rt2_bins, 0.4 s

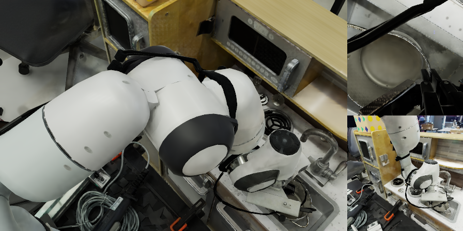R 599 -182 58, 9 -8 -99, -54 84 -11, 5. Camera 137 -292 1084, 34 42 -84, 78 -62 0

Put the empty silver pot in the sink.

0 128 128 127 129 128 128 147
